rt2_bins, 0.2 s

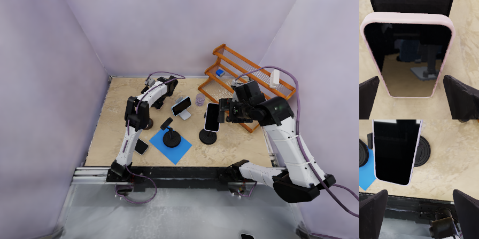R 210 -215 290, 54 9 -84, 6 -100 -7, 89. L 484 171 63, 36 63 -69, 88 -48 2, 88. Camera -108 12 855, 48 0 -88, 0 -100 1

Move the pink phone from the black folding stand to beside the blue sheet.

0 128 128 128 128 128 128 1 128 128 128 128 128 129 0
